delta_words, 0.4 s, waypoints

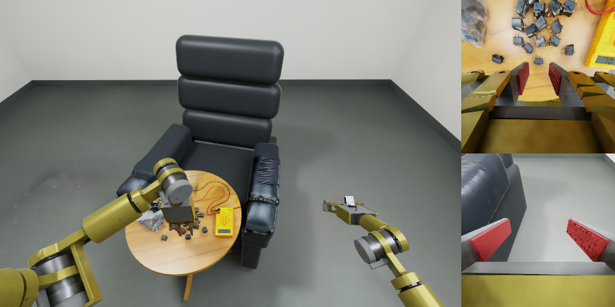R 432 785 508, 3 66 75, 100 -1 -3, 83. L -169 774 378, 0 100 0, 100 0 8, 33. Base. Camera 839, 0 70 71, 100 0 0

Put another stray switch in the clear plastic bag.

R right 0 L left 2 down 41 away 4 tipaway 0 open 2 B500500500
